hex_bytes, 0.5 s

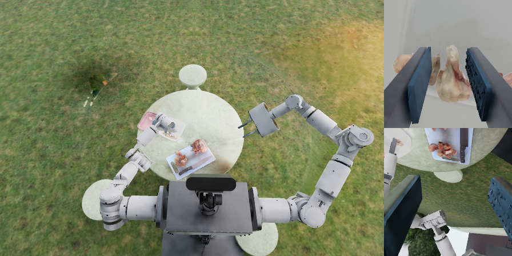R 269 1011 550, -68 72 -11, 40 24 -89, 51. L -206 1325 723, 5 98 20, 98 -1 -19, 27. Camera 1355, -2 87 50, 100 2 0

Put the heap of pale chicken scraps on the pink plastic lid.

8008008008008008007837EA7D085F81C7F4809FFF
